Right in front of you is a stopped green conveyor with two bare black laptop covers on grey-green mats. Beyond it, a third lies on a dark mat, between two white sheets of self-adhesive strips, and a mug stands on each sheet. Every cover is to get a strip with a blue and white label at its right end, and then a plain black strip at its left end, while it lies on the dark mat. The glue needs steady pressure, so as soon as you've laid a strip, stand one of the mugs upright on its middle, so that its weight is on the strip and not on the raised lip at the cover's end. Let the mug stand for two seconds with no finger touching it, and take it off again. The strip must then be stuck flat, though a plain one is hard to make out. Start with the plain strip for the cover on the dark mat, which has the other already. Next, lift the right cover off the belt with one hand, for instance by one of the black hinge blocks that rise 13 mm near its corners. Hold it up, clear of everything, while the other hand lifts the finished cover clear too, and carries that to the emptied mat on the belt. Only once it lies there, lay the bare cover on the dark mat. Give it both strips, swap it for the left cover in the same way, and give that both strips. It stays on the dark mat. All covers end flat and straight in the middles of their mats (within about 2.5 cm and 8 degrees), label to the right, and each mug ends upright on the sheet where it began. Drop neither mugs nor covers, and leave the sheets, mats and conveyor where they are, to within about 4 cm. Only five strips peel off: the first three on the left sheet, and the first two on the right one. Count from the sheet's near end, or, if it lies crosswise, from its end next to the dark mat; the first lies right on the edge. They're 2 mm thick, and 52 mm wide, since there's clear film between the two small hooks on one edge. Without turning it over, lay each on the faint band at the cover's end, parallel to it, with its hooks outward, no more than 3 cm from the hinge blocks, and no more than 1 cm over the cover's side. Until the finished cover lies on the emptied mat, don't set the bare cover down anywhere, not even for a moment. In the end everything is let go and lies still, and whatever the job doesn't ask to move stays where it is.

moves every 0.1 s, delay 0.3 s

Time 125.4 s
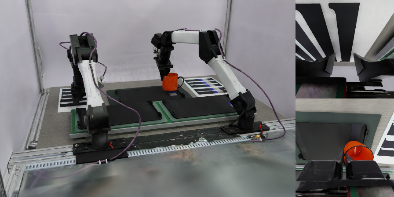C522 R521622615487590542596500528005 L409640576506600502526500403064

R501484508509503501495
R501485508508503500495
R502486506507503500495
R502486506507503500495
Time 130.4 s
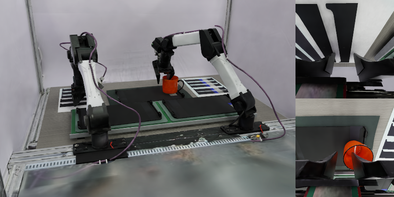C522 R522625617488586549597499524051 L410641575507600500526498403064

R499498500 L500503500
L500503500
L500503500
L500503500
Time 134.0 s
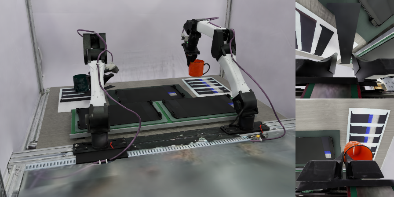C522 R564606642487586549597501523005 L439626580506600501582495443049

R523535535504497499495 L533478513510474502490
R514539528501497499495 L528478512510477502490
R506544520498497499495 L532479514510476502504
R501542515497498499495 L535480516510474501500
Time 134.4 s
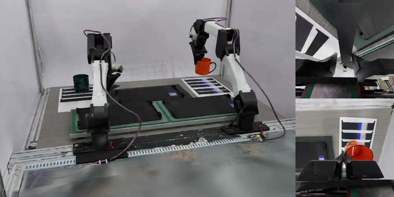C522 R573608650487583554597501523005 L447626581505600503591496458049

R500525514 L540481518510470501500
R501513515503499500495 L543482520511469501490
R501502515505499500495 L544485521510468501490
R501497515506499501495 L541487519509469501504
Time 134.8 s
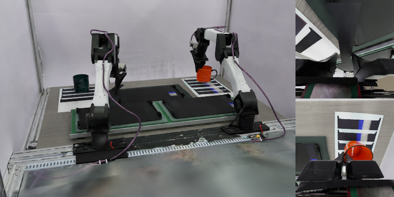C522 R574621651487588546597501524005 L458626583503600505598498478049

R501496515507500501495 L529485518509474501500
R501498515506500501495 L524484514508477501500
R502498513505500500495 L519482511507480502490
R503500509503500500495 L517482511507482502490
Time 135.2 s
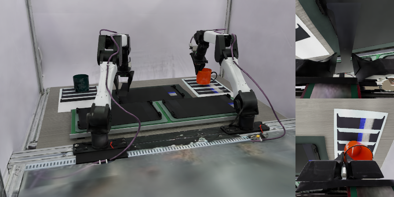C522 R574622651487588546597501525005 L471627587500600509600500503049

R503501505 L517483509507485502504
R502502503 L512483506506489501500
R501503501 L506482506506492501490
R500503499 L502481507506495501490
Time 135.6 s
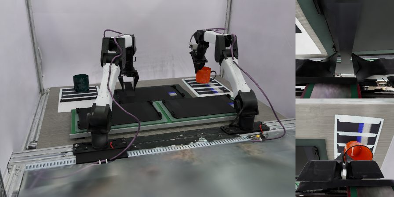C522 R574621655486585550597501525005 L477628589498599510598501519049

R499506498 L500481507507497502504
R500507497 L500482507506498502500
R500509496 L500482506506498502490
R500510493 L501483506506499501490
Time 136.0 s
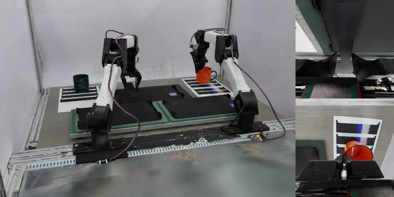C522 R575622655486585551597501525005 L478628589497600509597501525049

R501504493 L501487504505500501504
R501499495 L501489502503500500500
R501500495 L500490502503500500490
R501500495 L500490502503500499490
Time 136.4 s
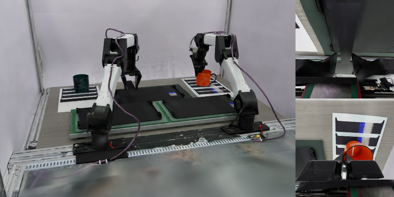C522 R574626655486586549597501525005 L478626590495599512596502526049

R501499495 L500491501503500499504
R501500495 L500491501
R501500495 L500494501502500499490
R501500495
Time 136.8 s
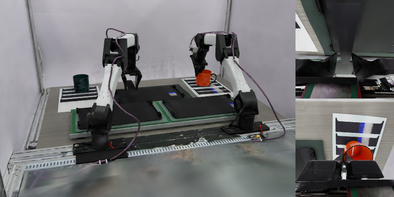C522 R574626655486585550597501525005 L478624590495599513596502526049

R501499495 L500506500499500500504
R501500496 L500508499
R501500496 L500507499498500500490
R501500496 L500505500
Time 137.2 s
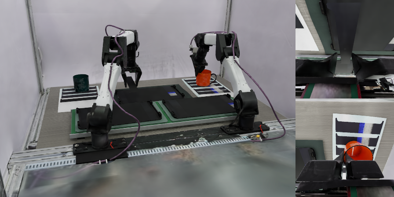C522 R574626655486585551597501526005 L478622590495599516596500526049

R500500496 L500504501499500500504
R501500496 L500503501
R501500496 L500503501499500500490
R501500496 L500503501
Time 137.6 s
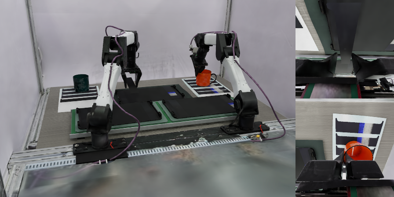C522 R575626655486585551597501526005 L478622590495599515596501526049

R501500496 L500504500499500500504
R501500496 L500505499
R501500496 L500505498498500500490
R501500497 L500505498
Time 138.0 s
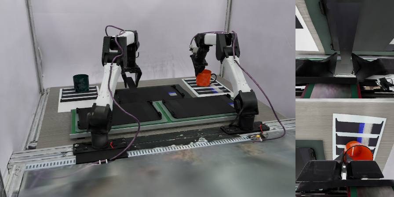C522 R575626655486585551597501526005 L479622591495599516596500526049

R500500497 L500503499499500500504
R500500497
R500500497 L500499499500500500490
R500500498
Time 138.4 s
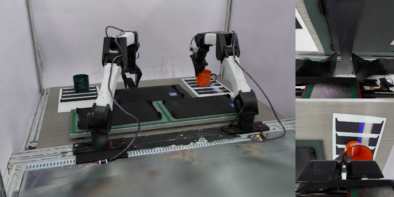C522 R575626654486585551597501526005 L478623590495599515596501526049

L500499499500500500504
hold
L500499499500500500490
hold
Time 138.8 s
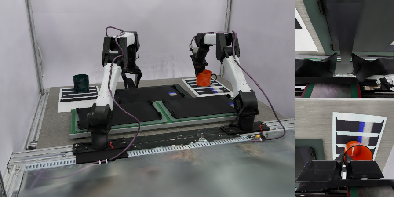C522 R575626654486585550597501526005 L478623590495599515596501526049

L500499499500500500504
R500499500499500500533
R500499501499500500533 L500499499500500500490
R499499503500500500528
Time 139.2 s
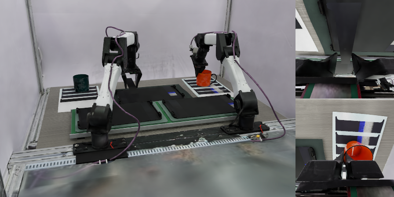C522 R575626653486586550597501526005 L478623590495599515596501526049

R498502507 L500499499500500500504
R499507506
R499509505 L500499500500500500490
R499508505
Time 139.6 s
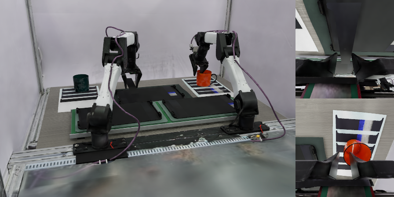C522 R575624652487586549597501525037 L478624590495599515596501526049

R499495504502500500500 L495506504499500499504
R499481502503500500500 L489513509498501499500
R500463501505500501500 L485521512497501499490
R500451498507500501500 L482528516497501499490
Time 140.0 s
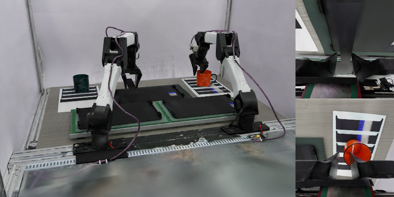C522 R575624653487586549597501525037 L478624590495599514596501526049

R501451494506500501500 L483531513496502499504
R494453481502500501500 L487530510497503499500
R487447472 L492526509498504498490
R484445470501500501500 L495522509499504498490
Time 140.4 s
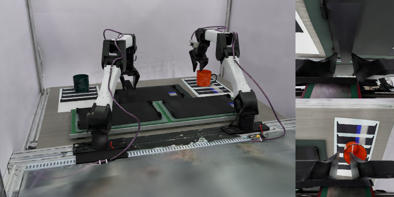C522 R575618654486584553597500525037 L474630593495599512596502528049

R477453464 L497522509499503498504
R471467459500499502500 L498523508498502499500
R470481454 L499520508499502499490
R477485468 L500514508
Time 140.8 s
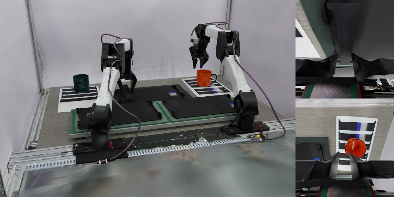C522 R571609647486585552597501525037 L472636594496600508596502527049

R477486474504500502500 L499509505500502499504
R476487475506501502500 L499507505
R474489468506501502500 L499507506501502499490
R479485476506501503500 L500507506
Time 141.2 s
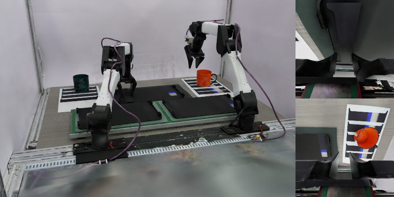C522 R563609637485587547596502527037 L472638594496600507596502526049

R474481477508500504500 L499507505501502499504
R474483477508501504500 L499506505
R474490468507502503500 L499504505501501500490
R480489475506502503500 L499502503
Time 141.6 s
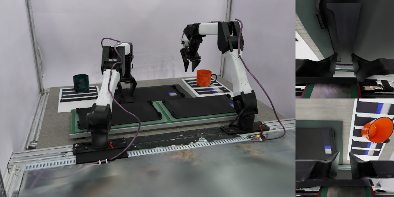C522 R555610627484586548596503527037 L472639595497600507597502525049

R476488475506501503500 L500501502501500500504
R476487475507501504500
R476491469506502503500 L501499499500500500490
R482491474505502503500
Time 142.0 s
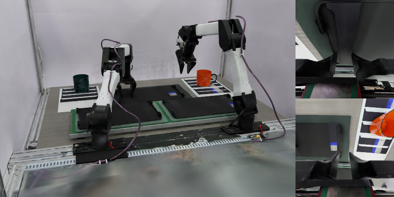C522 R548611618482585549596504528037 L471640596497600508597501525049

R478489474506501503500 L500498499500500500504
R477490473506502504500 L500498499
R477494468506502503500 L500498499500500500490
R482492474505502503500 L500498499
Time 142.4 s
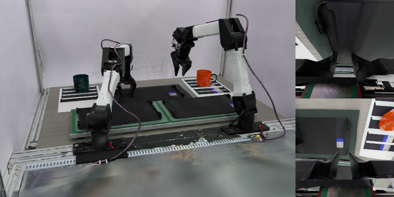C522 R541612610481585550596505529037 L471640596497600508597501525049

R479492474505502503500 L500498499500500500504
R479492474505503503500 L501498499
R478495468505503503500 L500498499500500500490
R484494473505502503500 L500498499
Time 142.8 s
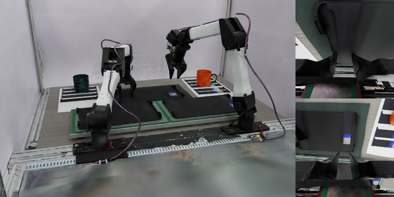C522 R533613600479584551596506529037 L471641596497600508597501525049

R482493472505502503500 L500498499500500500504
R482492473505503504500 L500498499
R479494470505503503500 L500498499500500500490
R484494475504503503500
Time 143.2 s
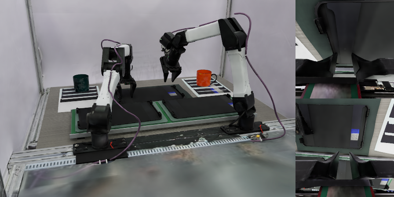C522 R526614591478583551595506530037 L471641596497600508597501525049

R482495473504502503500 L500498499500500500504
R483496473504503503500
R481498469505503502500 L500498499500500500490
R486498474504503502500
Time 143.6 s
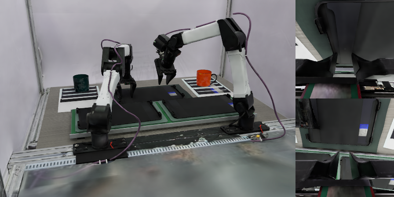C522 R518615582476582553595508531037 L471640596497600508597501525049

R485500474504502501500 L500499499500500500504
R489502479503503501500
R490504481503504500500 L500499499500500500490
R490505481503503500500
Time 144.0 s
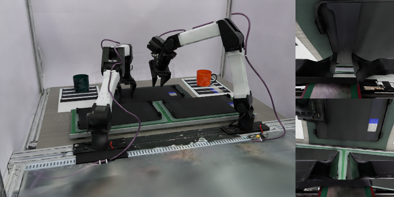C522 R511614573474580554594510531037 L471640596497600508597501525049

R493506486502503499500 L500499500500500500504
R495505490502503498500
R497504493502503498500 L500499501500500500490
R497502494502502498500
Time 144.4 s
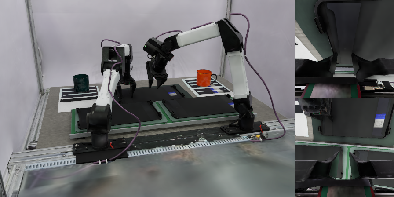C522 R506615566473579555595512530037 L471640596497600508597501525049

R497500493503502498500 L500499501500500500504
R496499492502501498500 L500499502
R498500492502501498500 L501499502501500500490
R499501493502501497500 L501500503
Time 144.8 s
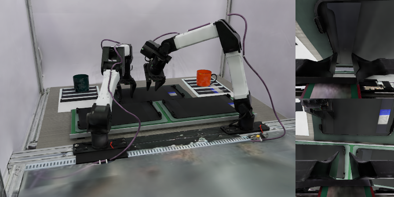C522 R504616564473578556595512529037 L471640595497600507597501525049

R501502495502501497500 L500502501500500500504
R502501496502501497500 L500503501
R504501498502501497500 L500503501500500500490
R505500500502501497500 L500504500
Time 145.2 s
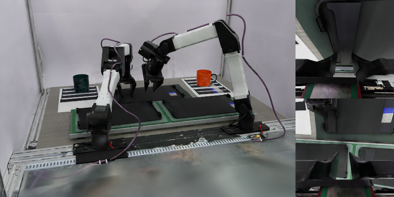C522 R502616562473578556595513529037 L471639596497600508597501525049

R505500500502501497500 L500504500499500500504
R505500500502501497500 L500504500
R504500499502501497500 L500504500499500500490
R503500499 L500505499
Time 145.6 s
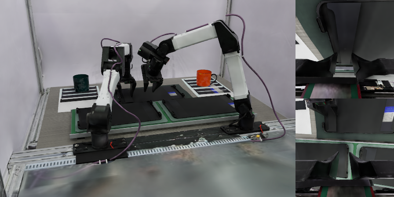C522 R502616562473578556595512529037 L471639596497600509597501525049

L500507497498500501504
L500506498
L499503498499500500490
L499502498
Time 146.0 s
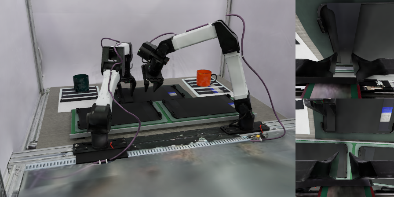C522 R503616562475578558595510528037 L471639596497600509597500525049

L500502498499499500504
L501502498
L500502499499500500490
hold
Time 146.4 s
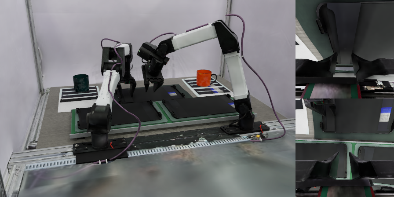C522 R504616562476578558596509528037 L471639596497600509597501525049

L500501499499500500504
hold
L500499500500500500490
L500497501
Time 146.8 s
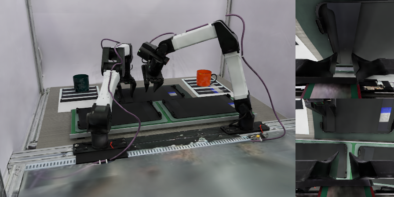C522 R504616562476578558596509528037 L471640596497600508597501525049

L500497501501500500504
L500498501
L500498501501500500490
L500498501
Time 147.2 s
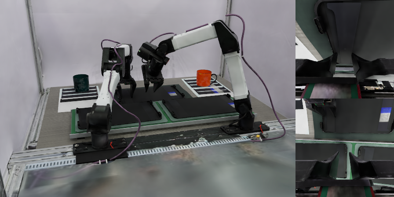C522 R504616562476578558596509528037 L471640596497600507597501525049

L500498501501500500504
L500498501
L500498501501500500514
L500498501501500500507
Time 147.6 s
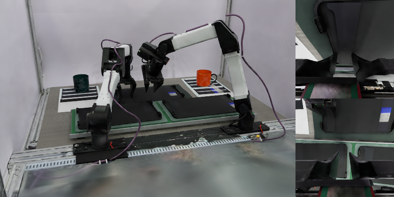C522 R504616562476578558596509528037 L471640596497600507597501525049

L500498501501500500505
L503498502
L502498502
L502498502
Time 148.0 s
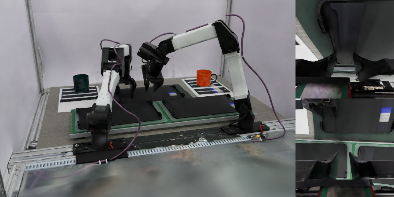C522 R504616562476578558596509528037 L470641595497600507597501525057

L502498502
L502484502504500500500
L503471502506500499500
L502451504511500499500
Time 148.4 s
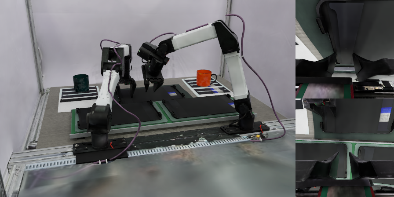C522 R504616562476578558596509528037 L470641595497600507597501525056

L500433506515500500500
L485437511516499501486
L471449516516499504486
L459467519513499506490
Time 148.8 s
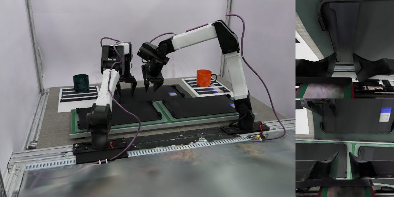C522 R504616562476578558596509528037 L471630596498599515597498524054

L463484516509499506500
L458488517509499506500
L457485521512500506500
L452483523514501507500
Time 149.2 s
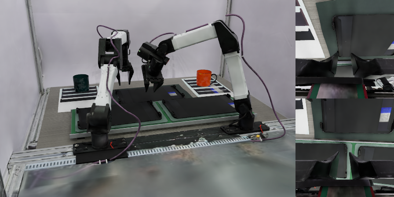C522 R504616562476578558596509528037 L466621599496597525597497525043

L462482519512501506500
L459478521515501506500
L458477523518501506500
L452477525520502507500
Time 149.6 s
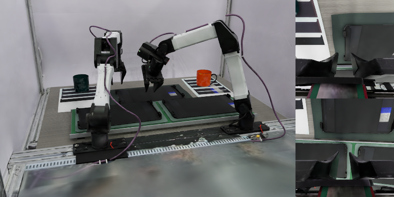C522 R504616562476578558596509528037 L455621603493595531597499526043

L462476524518502506500
L459474528521501506500
L459476529521501506500
L455477528522502506500
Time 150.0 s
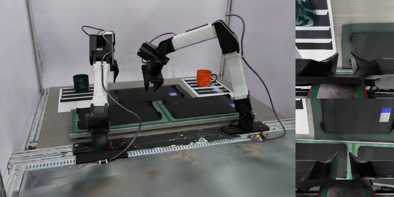C522 R504616562476578558596509528037 L444620607489590541597499526043

L465476527519502505500
L462473527520502505500
L465472527520502505500
L467474525519503505500
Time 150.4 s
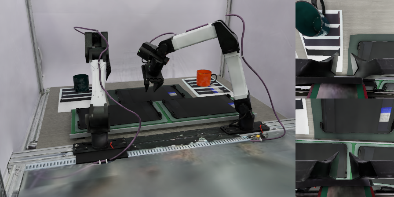C522 R504616562476578558596509528037 L433619611485584553596500527043

L471474523518503505500
L476474520515502504500
L479475517513502504500
L482475516511502503500
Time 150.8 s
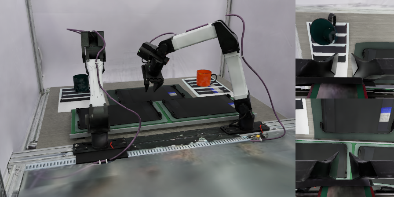C522 R504616562476578558596509528037 L425617616483576562596500527043

L483476514510502503500
L483478513509502502500
L483478514509502502500
L483478515509502502500
